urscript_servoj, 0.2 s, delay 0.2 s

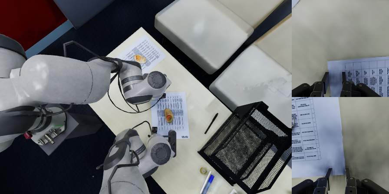R joints 50 8 -21 -166 46 174 33, 310 -200 14, 2 3 -100, -77 -64 -4, 28. L joints -37 33 1 -117 -3 150 -74, 484 -43 14, 2 -2 -100, 64 -77 2, 29. Camera 340 -113 852, 14 12 -98, 67 -75 0
servoj([0.8675, 0.1361, -0.3671, -2.8980, 0.8053, 3.0356, 0.5729]) # right
rq_move(174) # right
servoj([-0.6506, 0.5714, 0.0258, -2.0401, -0.0547, 2.6184, -1.2839]) # left
rq_move(172) # left

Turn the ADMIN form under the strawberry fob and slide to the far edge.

servoj([0.8889, 0.1367, -0.3789, -2.9007, 0.8169, 3.0407, 0.6612]) # right
servoj([-0.6332, 0.6192, 0.0031, -1.9554, -0.0347, 2.5863, -1.2073]) # left
rq_move(173) # left
